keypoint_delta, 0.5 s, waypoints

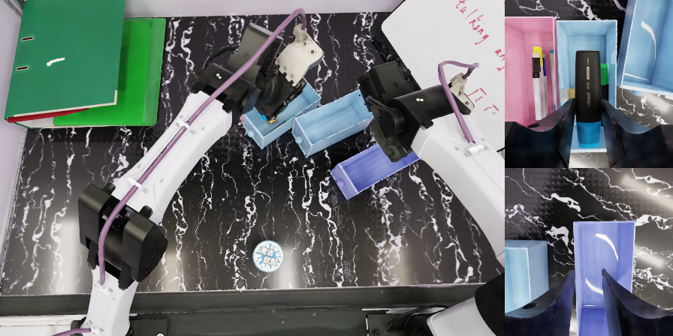R 288 647 242, 53 80 29, 47 0 -88, 27. L 55 647 334, 55 74 39, 59 -1 -81, 27. Camera 762, -1 96 27, 100 1 0

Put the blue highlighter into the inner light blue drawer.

R499500500502499502502499502 L506525504483500524513500480
